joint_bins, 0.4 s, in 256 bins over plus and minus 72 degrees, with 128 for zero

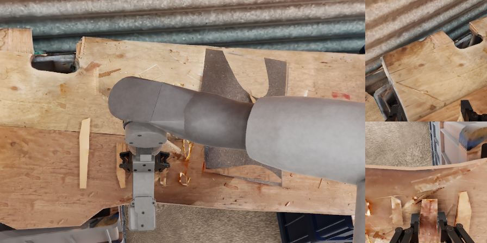R joints 103 10 -125 -83 4 -22 56, 396 -18 17, -1 -1 -100, -2 100 -1, 22. L joints 2 53 -30 -104 -24 58 -55, 467 411 197, 74 -36 -57, -43 -90 1, 72. Camera 150 -2 845, 38 -10 -92, -4 -99 10

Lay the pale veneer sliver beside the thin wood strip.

128 128 128 128 129 128 128 129 128 128 128 128 128 128 128 255
